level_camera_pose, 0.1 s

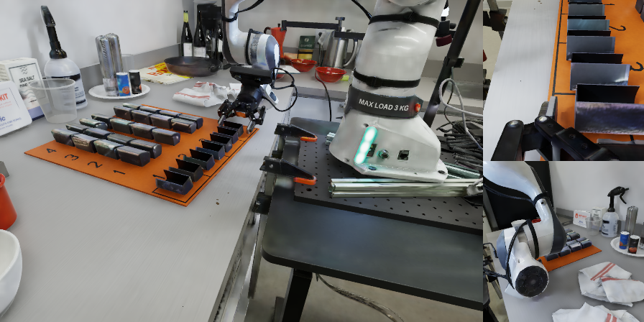R -7 328 762, -34 45 -83, -92 0 38, 87. Camera 350, 3 50 87, 100 -5 0
R498582440466545417408500538087

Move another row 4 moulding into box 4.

R498573440468557424408500539088
